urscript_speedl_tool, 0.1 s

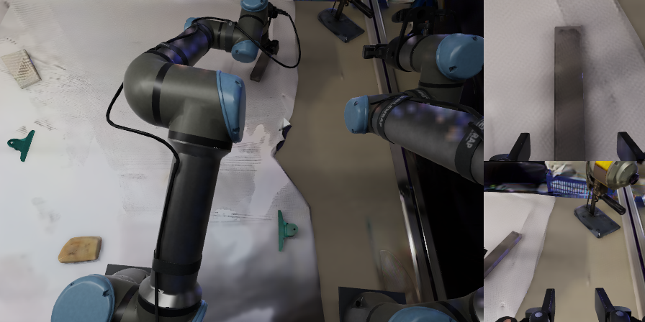R 368 568 592, -7 64 76, 100 0 9, 40. L 66 789 810, 14 93 33, 93 0 -38, 80. Camera 897, -1 92 40, 100 1 0

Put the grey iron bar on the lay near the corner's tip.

speedl(in_tool([0.000, 0.000, 0.000, 0.00, 0.00, 0.00]), a=5) # right
rq_move(138) # right
speedl(in_tool([-0.046, 0.002, -0.100, 0.00, 0.00, 0.00]), a=5) # left
rq_move(23) # left
